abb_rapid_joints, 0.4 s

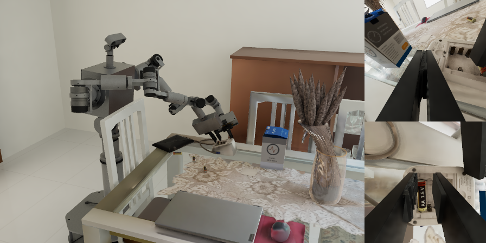R joints 11 98 -22 -29 115 37 -38, 548 103 69, 39 42 -82, 90 1 43, 20. L joints 42 86 -86 -66 -68 43 76, 618 133 87, 50 -82 -29, -83 -36 -43, 0. Camera 982 -1680 836, -32 88 -34, 94 34 0
T_ROB_R: MoveAbsJ [10.8,98.5,-21.9,-28.5,114.6,37.1,-38.0], vmax, fine, tool0;
T_ROB_R: g_MoveTo 20.0;
T_ROB_L: MoveAbsJ [42.1,86.1,-86.4,-66.1,-67.9,42.6,76.5], vmax, fine, tool0;
T_ROB_L: g_MoveTo 0.0;

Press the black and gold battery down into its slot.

T_ROB_R: MoveAbsJ [10.3,97.8,-19.1,-28.9,111.4,37.9,-37.6], vmax, fine, tool0;
T_ROB_R: g_MoveTo 18.7;
